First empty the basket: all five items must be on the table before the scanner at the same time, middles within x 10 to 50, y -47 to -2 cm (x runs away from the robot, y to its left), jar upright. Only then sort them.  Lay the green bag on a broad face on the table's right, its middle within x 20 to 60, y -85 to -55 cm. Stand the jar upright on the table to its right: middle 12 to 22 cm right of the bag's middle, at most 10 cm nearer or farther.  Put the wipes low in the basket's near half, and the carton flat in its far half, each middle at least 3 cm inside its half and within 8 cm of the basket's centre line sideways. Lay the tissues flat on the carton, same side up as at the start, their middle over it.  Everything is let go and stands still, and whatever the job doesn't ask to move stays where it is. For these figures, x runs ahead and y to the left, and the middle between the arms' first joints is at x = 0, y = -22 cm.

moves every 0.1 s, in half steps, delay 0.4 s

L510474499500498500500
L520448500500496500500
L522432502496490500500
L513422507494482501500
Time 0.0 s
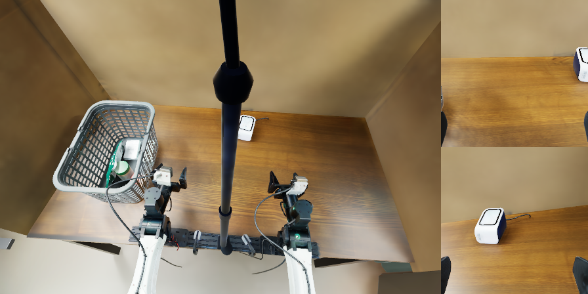C558 R568699344496505600598518503102 L454701353517508598598497483102

L501420510488474503500
L491416513484470504500
L479398514482470504500
L473386515482470502500
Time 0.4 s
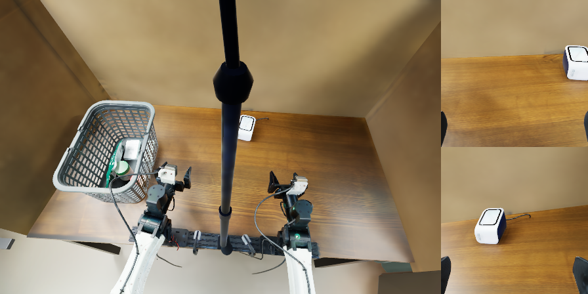C558 R568699344496505600598518503102 L460697353522512597598498479102

L465376517482474502500
L462372518482478500500
L444382521480482500493
L432392523480486500493
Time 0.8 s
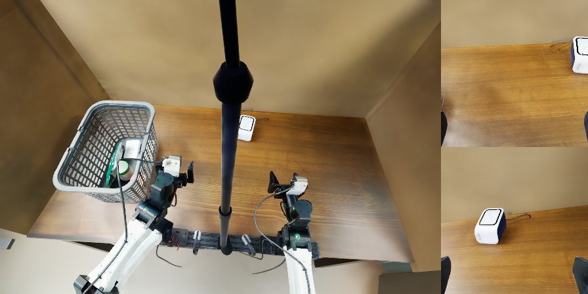C558 R568699344496505600598518503102 L462687353512528595599502487102

L432420521482496500494
L440440520486506499500
L443454517486512501500
L445460517486516501500
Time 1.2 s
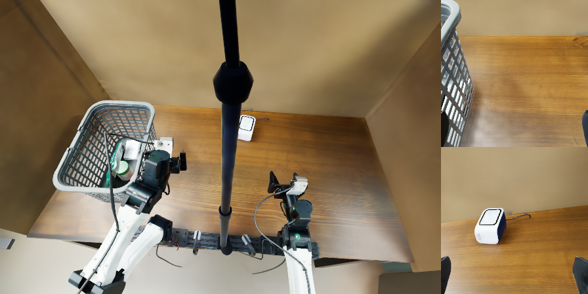C558 R568699344496505600598518503102 L453671356497544590600505501098

L444464519486518503500
L442466520488518503500
L440470522490518505500
L436472520492516505500
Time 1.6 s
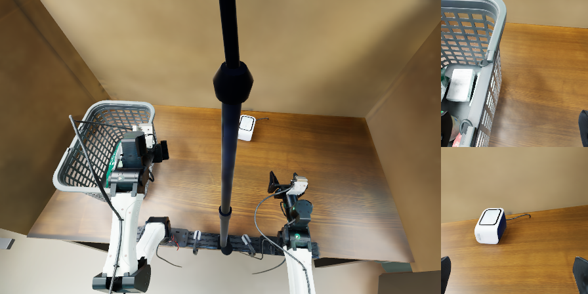C558 R568699344496505600598518503102 L437664358489556582599505509094

L432478521490514505500
L429480519493514507500
L426486521493512507500
L425492519491512507500
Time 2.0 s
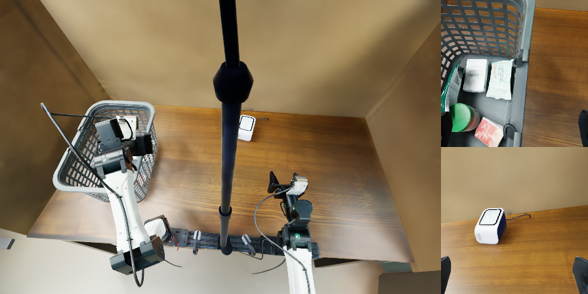C558 R568699344496505600598518503102 L424663360491567574600505508094

L426502521489510507500
L426510521489510509500
L425518519489508509500
L431522515489506507500
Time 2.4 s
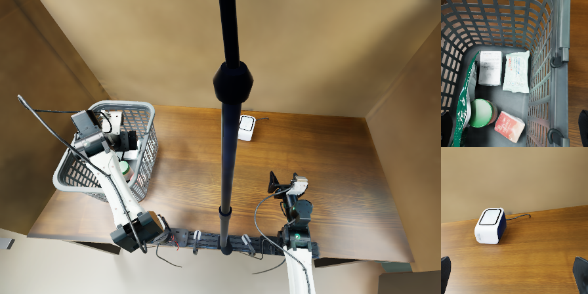C558 R568699344496505600598518503102 L411664362492574567600505506094

L441520512491506507500
L449516509493504507500
L462504506497504508500
L468504503497502506500
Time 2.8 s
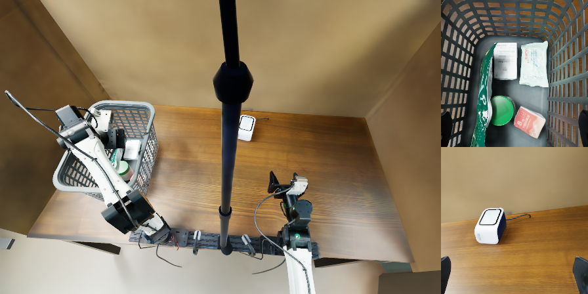C558 R568699344496505600598518503102 L399669365492580559600507503094

L472504503496502504500
L472508503496500504500
L474508502496500502500
L476506502496500504500
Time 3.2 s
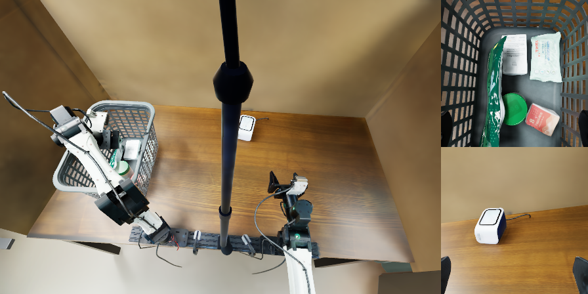C558 R568699344496505600598518503102 L393674366493583555600508501094

L474506502496500502500
L474506502
L474504502496500502500
L480498502
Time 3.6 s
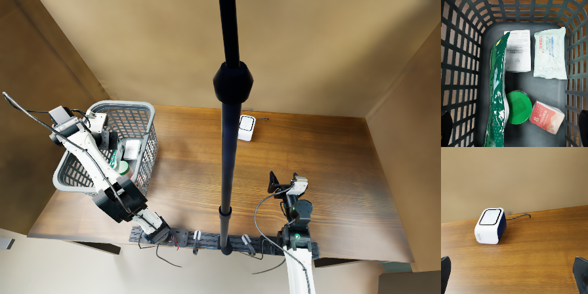C558 R568699344496505600598518503102 L391676366493585553600508501094

L482494502
L486492501
L486490501
L486490501
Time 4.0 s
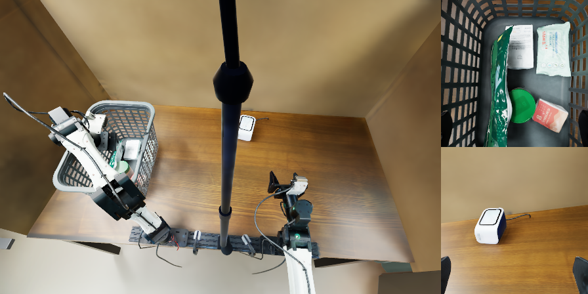C558 R568699344496505600598518503102 L389678366494586550600507500094

L486490501
L490494501
L494498501
hold
hold
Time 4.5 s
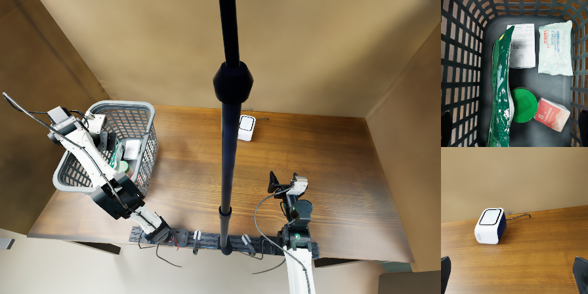C558 R568699344496505600598518503102 L388678366493586550600508500094

hold
hold
hold
L495518507498500502495
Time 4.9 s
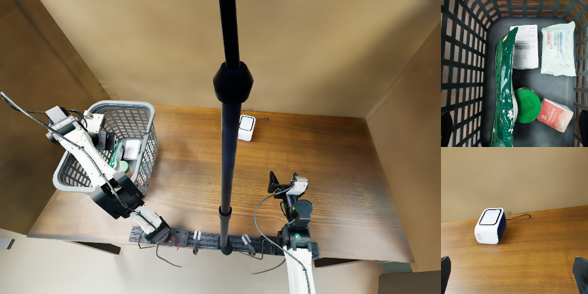C558 R568699344496505600598518503102 L387678367493586550600508500094

L491536513497500506495
L489558527485502509494
L495580535473502509494
L498590546467504511494
L496590547463502514494
L493588537467500513494
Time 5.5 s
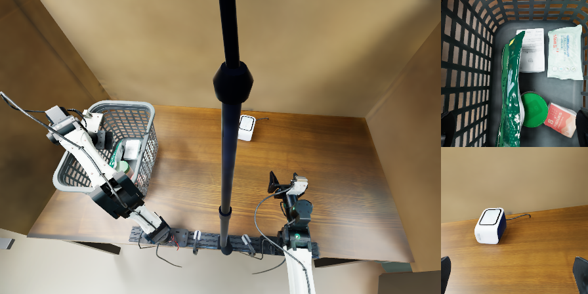C558 R568699344496505600598518503102 L385679368489586550599512501089

L487582531473498513494
L486576525479496512494
L487582515485496509494
L492592505490498505494
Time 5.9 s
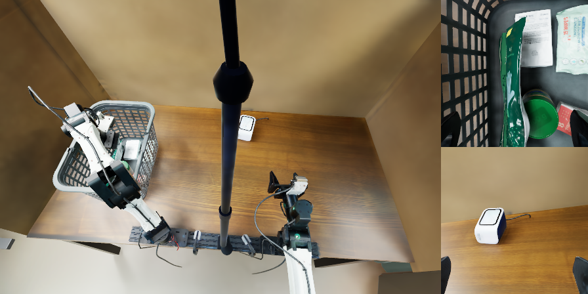C558 R568699344496505600598518503102 L384693375488593535599515494080

L499598492490498499494
L505578489490498497500
L505570491492500497500
L503562494494500499500
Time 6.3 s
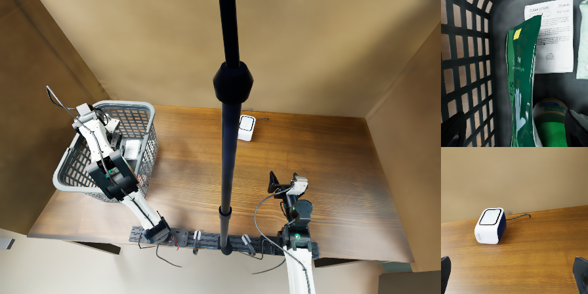C558 R568699344496505600598518503102 L380704380481594528597522493071

L503564492494500497500
L503562488491500495500
L503554488494500497500
L503546488
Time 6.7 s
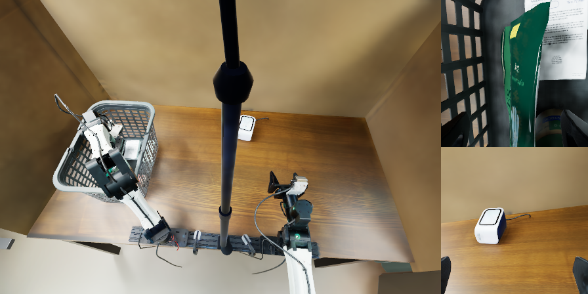C558 R568699344496505600598518503102 L379714380481595526597522493067

L505544487
L505542487494500497500
L505544487494500497500
L505538487494500497500
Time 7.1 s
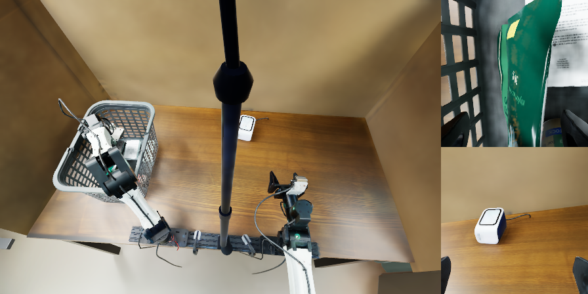C558 R568699344496505600598518503102 L378720380481595526597521493067

L507532487494500497500
L507528487
L507528489496500496495
L507530489496500498495
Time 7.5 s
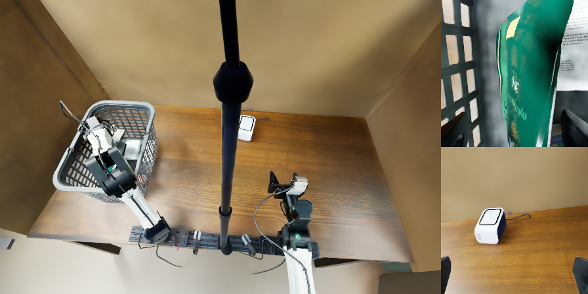C558 R568699344496505600598518503102 L378723380481595525597522492067

L505524489496500498494
L505518491496500498494
L505516491498500498494
L505516491498498498494
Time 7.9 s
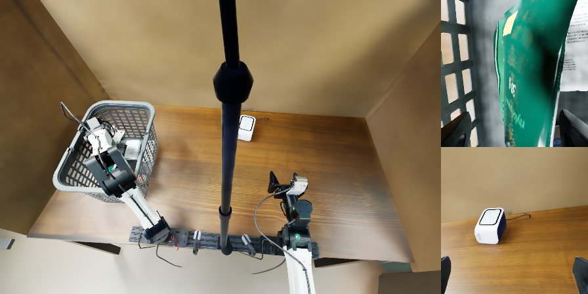C558 R568699344496505600598518503102 L378725380481595525597521492064

L505516491496498498494
L504508496498500498494
L502506498498500498494
L502504498500500498494
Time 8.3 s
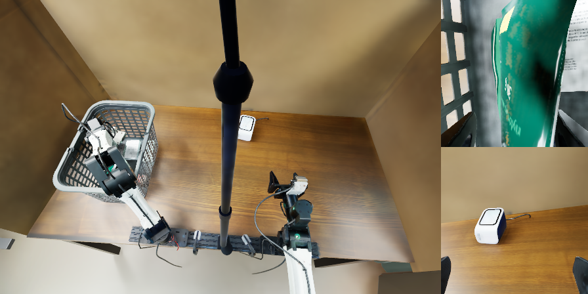C558 R568699344496505600598518503102 L378726380482595524597521492055

L502504498500500500494
L502502498500500500494
L500498500500500500494
L498496502500500500494
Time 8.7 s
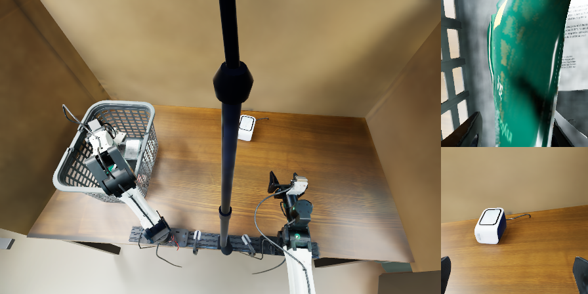C558 R568699344496505600598518503102 L378727379482595524598520492047

L498496502500500500494
L498496502502500502494
L498496502500500502494
L498496502500500500494
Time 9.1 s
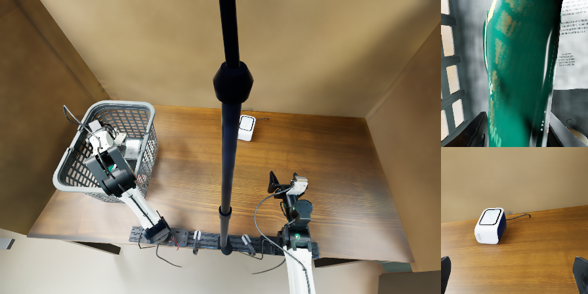C558 R568699344496505600598518503102 L379728378483596523598520492038

L498496502502500500494
L498496504502500500494
L498496502500500500494
L498496502500500502494
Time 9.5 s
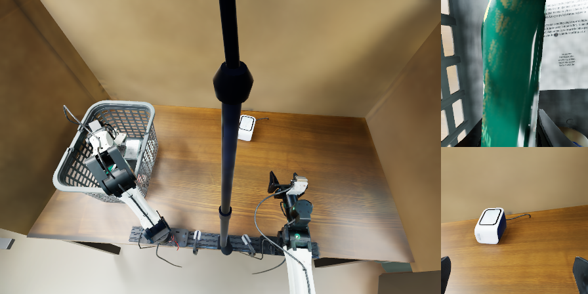C558 R568699344496505600598518503102 L379728378483596523598520492029

L498496502500500502494
L498496502500500500494
L498496504502500500507
L493470515504500504500
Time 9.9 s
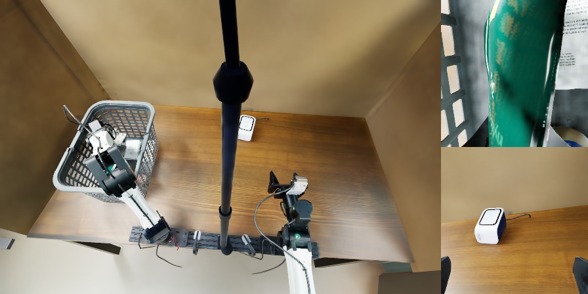C558 R568699344496505600598518503102 L379728378482596523598520492024

L488444523507500505500
L488428525509500505500
L492430523506500503500
L500430516
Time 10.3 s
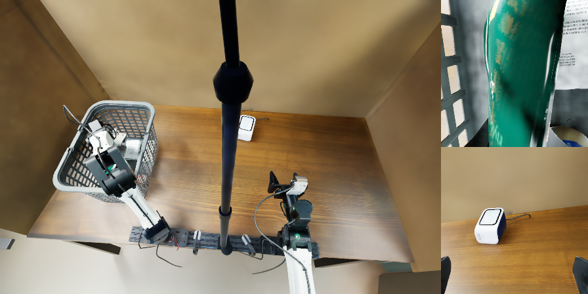C558 R568699344496505600598518503102 L379728379483596523598520492022

L502424518
L508416519
L512412517504498504500
L524406520506502503500
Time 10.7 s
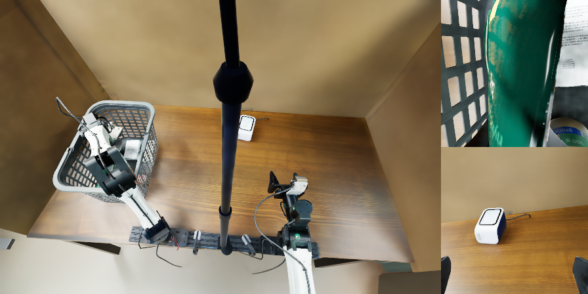C558 R568699344496505600598518503102 L377717381481595525597521492022

L536400523509506505500
L554398523509514509500
L568396520511522511500
L589392508511530513500
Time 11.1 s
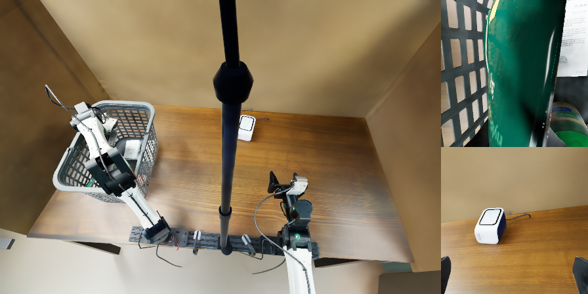C558 R568699344496505600598518503102 L377703381481595525597522493022

L600378496516536517500
L574394493517528514500
L540420494517518512500
L518456494511508507500
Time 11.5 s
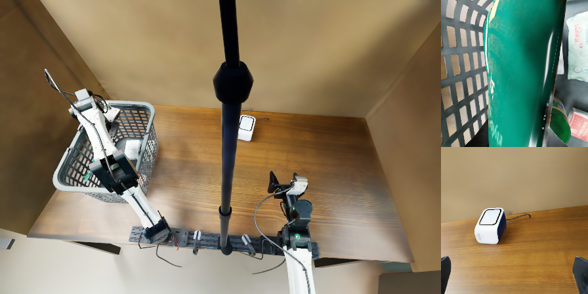C558 R568699344496505600598518503102 L385689384481594528596523486022

L512478495504506504500
L510480497504504504500
L510480495504504504500
L508482495
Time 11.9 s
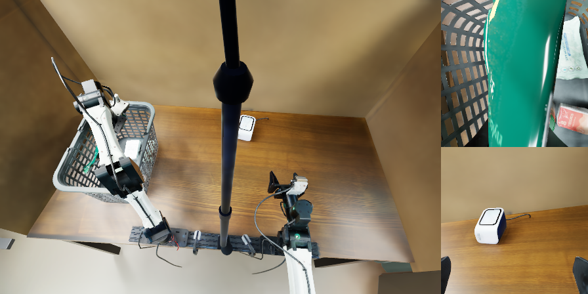C558 R568699344496505600598518503102 L395677384480591536592530476022

L508482495
L508486495
L506496499
L504504502
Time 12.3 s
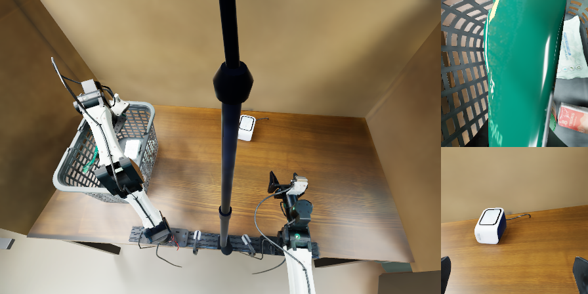C558 R568699344496505600598518503102 L395677384480591536592530475022

L502508502
L500506502
L500506502
L500506502
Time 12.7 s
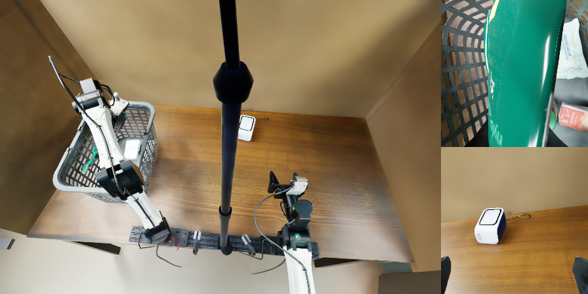C558 R568699344496505600598518503102 L395674383479590538591532475022

L500506500
L500506500
L500506500
L500506500
L535478493502514504500
L573450485505528510500
L602424474509540513500
L609408465516544517500
L593424465516540517500
L581448468509536513500
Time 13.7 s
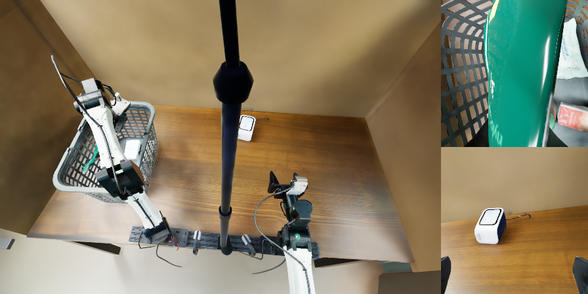C558 R568699344496505600598518503102 L398674383480590538590532471022

L576472473505534512500
L576484477503534512500
L576486477505534514500
L574482477509532513500
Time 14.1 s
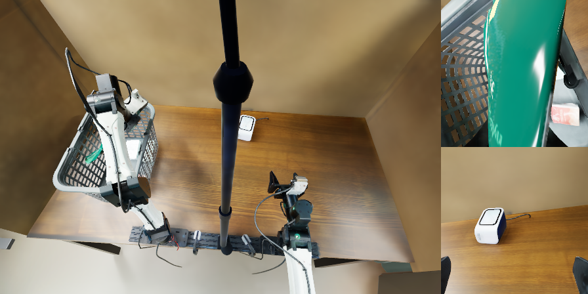C558 R568699344496505600598518503102 L416660379484585550578542454022

L574484477509530513500
L574488477509530513500
L574490479507528513500
L574494479507528513500
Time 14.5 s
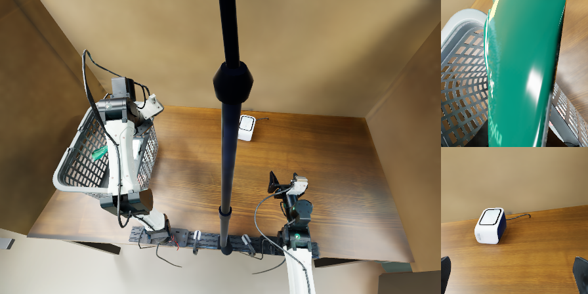C558 R568699344496505600598518503102 L431658375490583554565547440022

L573496481509526513500
L571496481509524511500
L571498481509524511500
L571498483509522511500
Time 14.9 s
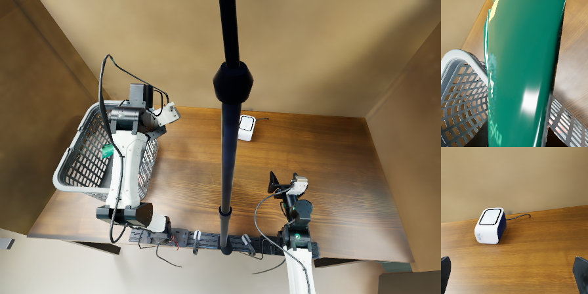C558 R568699344496505600598518503102 L445657370496581559550553431022

L571500483509522511500
L571502483511522509500
L571504483513520507500
L569506481513520505500
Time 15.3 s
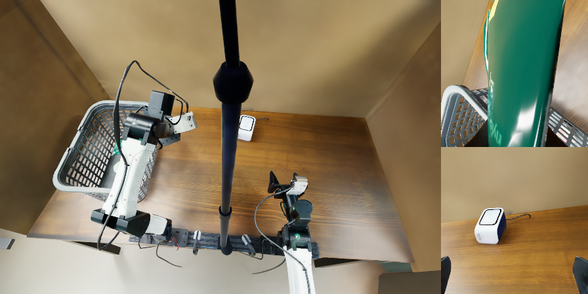C558 R568699344496505600598518503102 L460657366503578562533558425022

L567512484512520503500
L567520484514522503500
L565524484514522503500
L559536482512524501500
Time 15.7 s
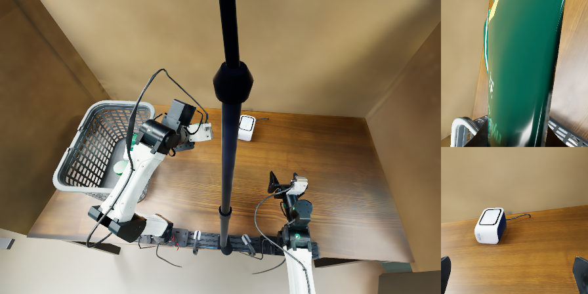C558 R568699344496505600598518503102 L475658363511576565516563424022

L551546483514526499500
L544558482512528497500
L542564478510532497500
L544568476508534497500
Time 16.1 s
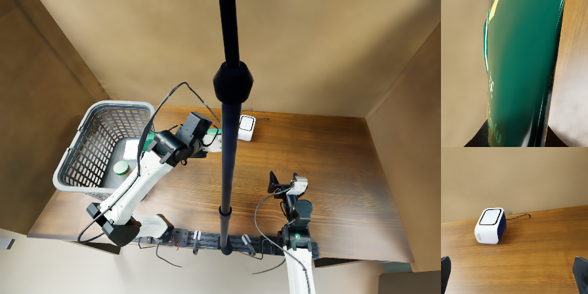C558 R568699344496505600598518503102 L488662360522571567504568427022

L546572476508536495500
L546574476508538495500
L544574474508540495500
L544574472505542493500
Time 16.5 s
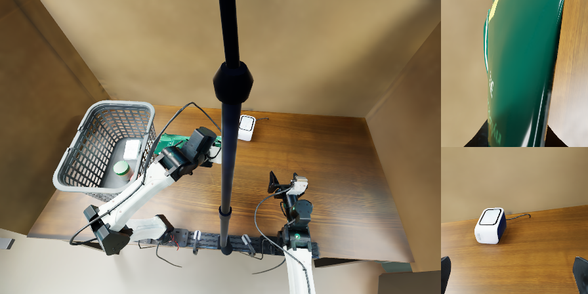C558 R568699344496505600598518503102 L496672357533564569496574433022

L546574472505544493500
L544574472507544493500
L543576470507544493500
L542576472508544495500
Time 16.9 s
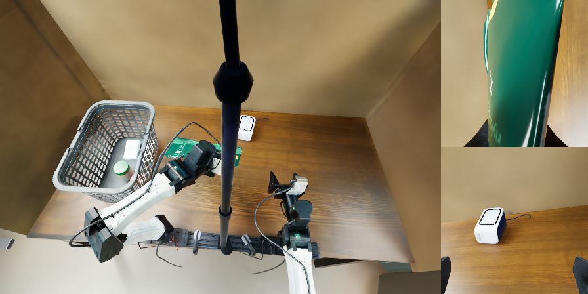C558 R568699344496505600598518503102 L502685355548558566488578439022

L540576474506544495500
L542582476506544497500
L544586476504544498500
L552580475506544497500
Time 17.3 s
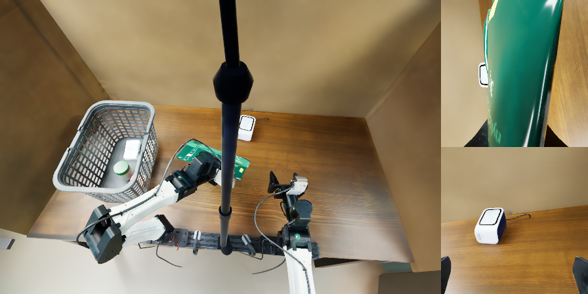C558 R568699344496505600598518503102 L510697351564551557479583448022

L556572477506542497500
L562564478508542495500
L570560477507542493500
L572558475507542493500
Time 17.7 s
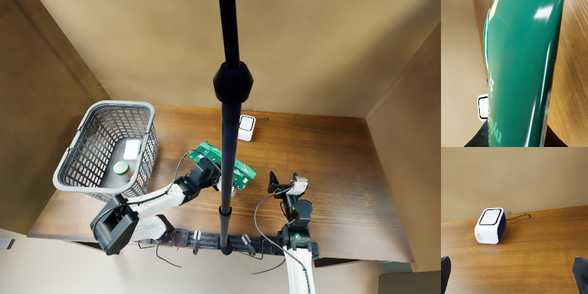C558 R568699344496505600598518503102 L518708348577545545473587459022

L576556471508542495500
L578548474509542493500
L583540482513540489500
L579538484513538489500
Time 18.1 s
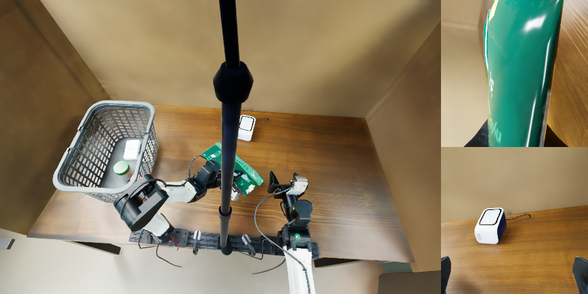C558 R568699344496505600598518503102 L528718348586539533470591470022

L557528485507528493500
L537530486506522495500
L527528489505516493500
L523538492502514496500
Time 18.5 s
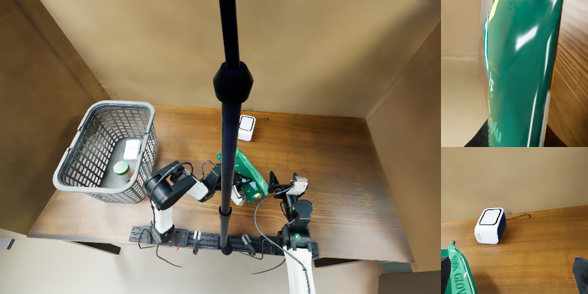C558 R568699344496505600598518503102 L539728345592535517468593481022

L519536492500512498500
L516524495500510498500
L514516497500508496500
L510516497500506496500
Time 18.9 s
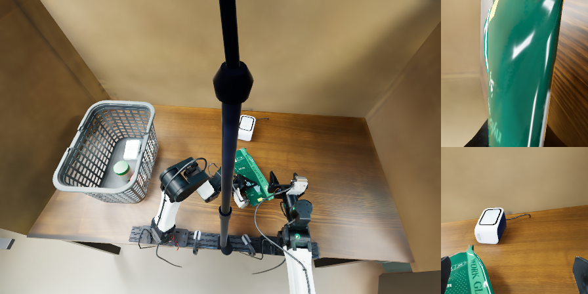C558 R568699344496505600598518503102 L544734343594533510468594487022

L508518497
L508518497
L506520495498504500500
L504520496
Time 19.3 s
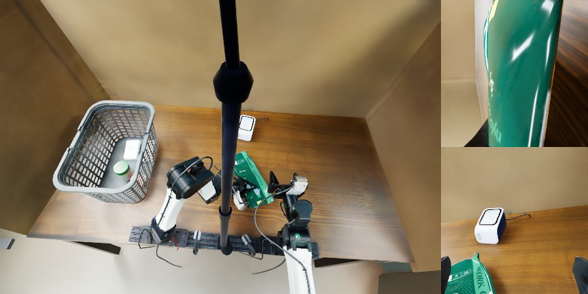C558 R568699344496505600598518503102 L544739341594534507467594487022

L506514497498504500523
L506512497498504500523
L506508497498504498512
L506508497
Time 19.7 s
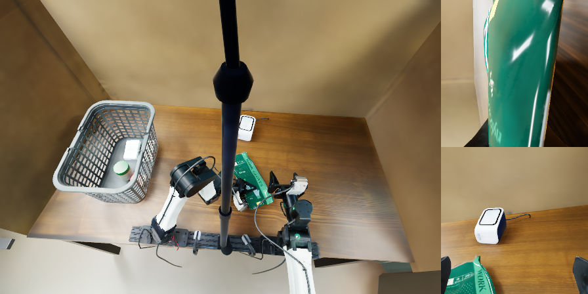C558 R568699344496505600598518503102 L544741341594534507467594487022

L506508497
L506508497
L506506499
L504506500
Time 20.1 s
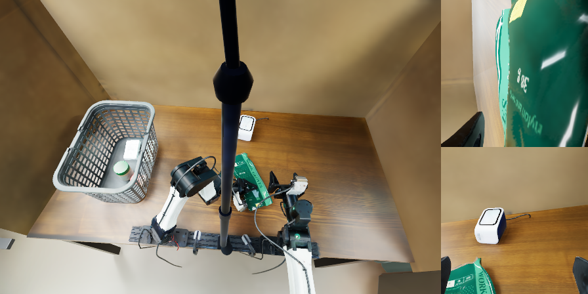C558 R568699344496505600598518503102 L544741341594534507467594487044

L500506500
L498506500
L498506500
L498506500
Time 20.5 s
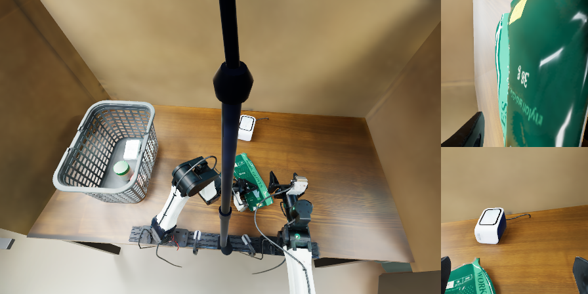C558 R568699344496505600598518503102 L545742341594533505468594488044

L498506500
L498506500
L498506500
L498504500
L498504500
L498504500
L498504500
L484502496
L471500491
L454500482
L439496476
L421488473
L413478472
L417474472
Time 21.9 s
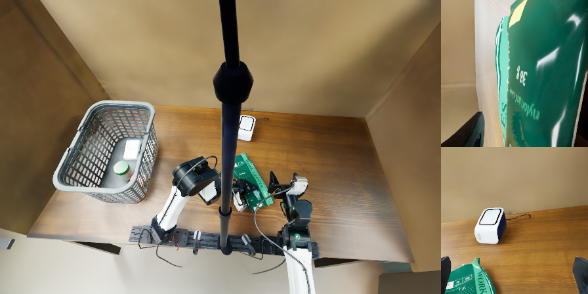C558 R568699344496505600598518503102 L544742340595532505469594488044

L420464480502496500500
L422452485500492496500
L423440491501490492500
L428428499499484490500
